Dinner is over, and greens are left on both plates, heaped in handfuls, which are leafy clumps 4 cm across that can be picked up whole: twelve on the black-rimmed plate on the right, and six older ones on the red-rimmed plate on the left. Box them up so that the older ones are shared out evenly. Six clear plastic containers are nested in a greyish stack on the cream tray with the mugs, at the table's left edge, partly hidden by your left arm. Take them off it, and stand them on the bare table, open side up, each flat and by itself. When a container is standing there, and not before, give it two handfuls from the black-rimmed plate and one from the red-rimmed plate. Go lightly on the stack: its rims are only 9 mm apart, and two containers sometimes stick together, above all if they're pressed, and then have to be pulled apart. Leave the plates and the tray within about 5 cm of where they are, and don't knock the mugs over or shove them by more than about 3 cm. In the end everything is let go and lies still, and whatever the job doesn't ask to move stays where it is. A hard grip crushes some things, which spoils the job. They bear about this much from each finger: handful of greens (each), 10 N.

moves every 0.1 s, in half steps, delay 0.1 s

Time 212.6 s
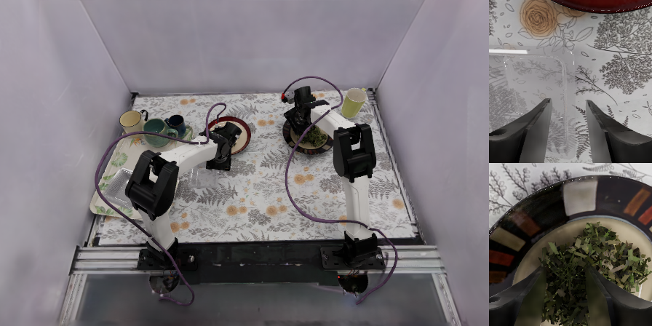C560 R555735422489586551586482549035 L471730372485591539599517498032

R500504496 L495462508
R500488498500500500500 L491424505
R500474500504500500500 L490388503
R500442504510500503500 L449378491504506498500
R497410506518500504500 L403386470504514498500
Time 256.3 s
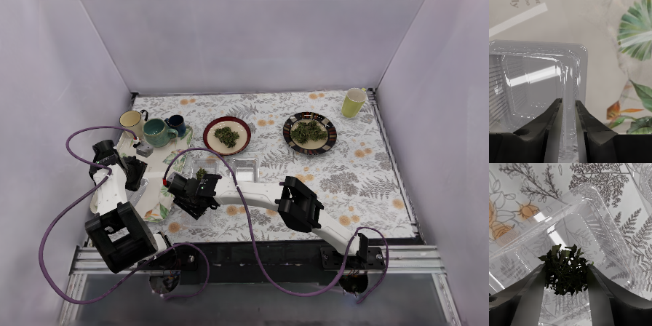C560 R455730332459588526554500584038 L402717351501590545592517465011

R493526511502502498514 L548436467
R499528510502502496512 L575460458494500497500
R501530508501502494509 L581484454492498497500
R501528508 L567498455490494497500
R503508508 L532516459486488499500
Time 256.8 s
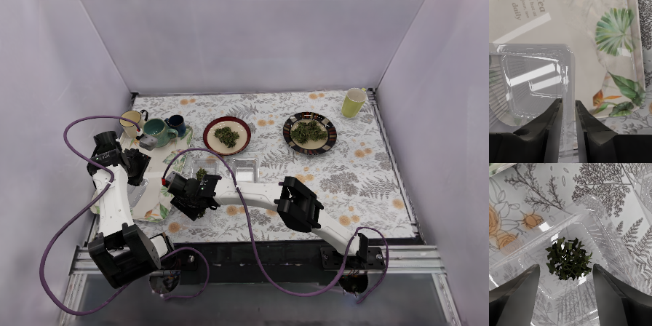C560 R453731332458587526554501584050 L411704350503587548590519461011

R501478508 L512524465486488499500
R499410510 L501522474488488501500
R501358510 L500518478490490501500
R547364535504504500500 L500516480490492501500
R601400557503508492500 L500516480490494501500
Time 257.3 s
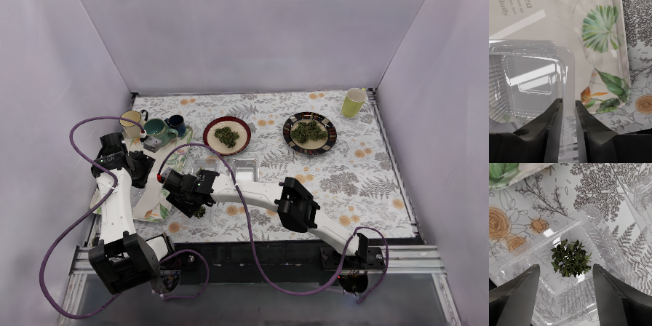C560 R450722333455585527554502584050 L414704347503588546591517463011

R658462583500510482500 L500514482492494501500
R670466600501510486500 L499508488494496501500
R660458605504508496500 L501502494
R640452599508504505500 L500500500
R627454594509500509500
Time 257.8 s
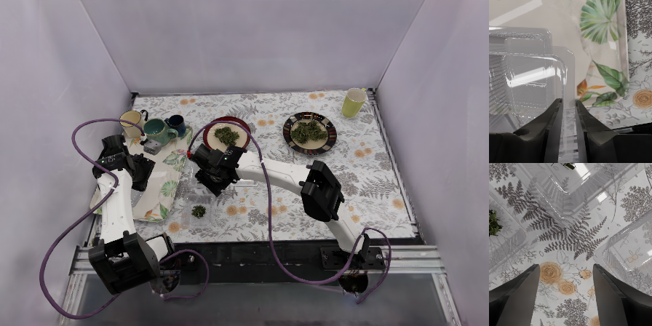C560 R476719348469590530563496578050 L414706345501591542593515466011

R625460594509498509500
R627466594509498507500
R627468596509498507500
R629468594510496505500
R627470590510496505500
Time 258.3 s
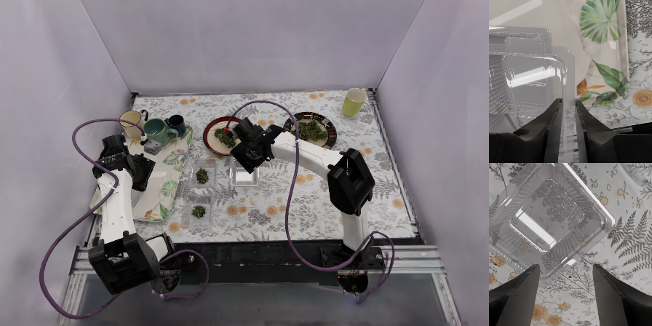C560 R507717371473589536570493571050 L414706345500591542593516466011

R629470590508496505500
R629472588508496505500
R629472588508494503500
R627474588508494503500
R625476592510494503500
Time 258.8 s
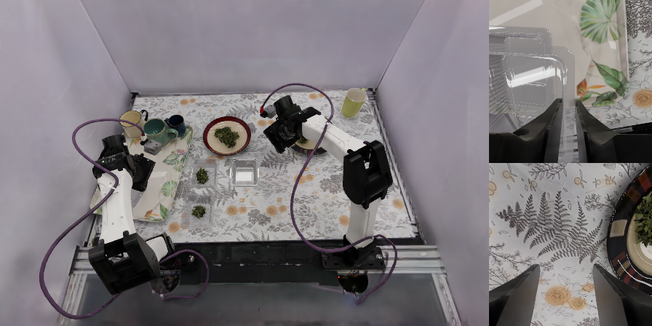C560 R536717390477589540576491565050 L414706345500591542593516466011

R622478597508494503500
R617490593506494501500
R612498586504494500500
R582520563500492500500
R555532548500490502500
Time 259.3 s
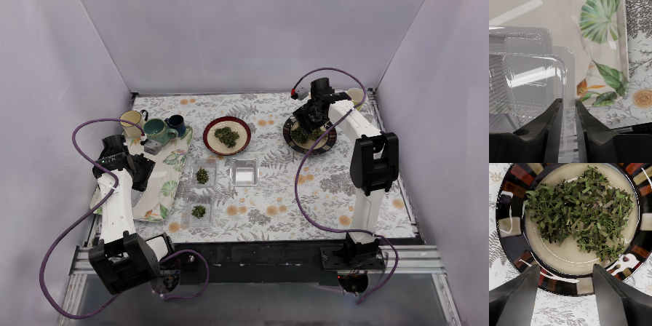C560 R563716410481587546580486559050 L414706345500591542593516466011

R521536526498488504500
R498532518502486504500
R488508515505488507500
R489494513507490507500
R489492507503492506500
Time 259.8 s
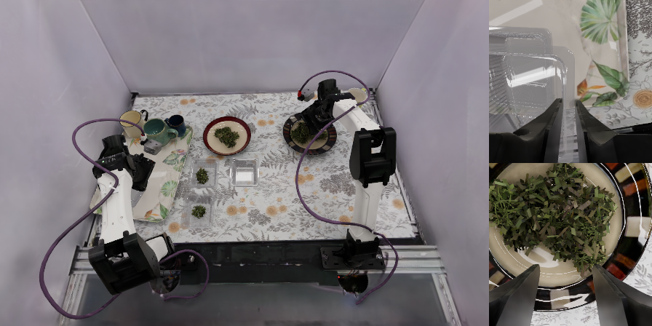C560 R569723415482588544578486560050 L414706345500591542593516466011

R490494501501492506500
R490496499501492506500
R490496499501492506500
R494496499502494504500
R496496500
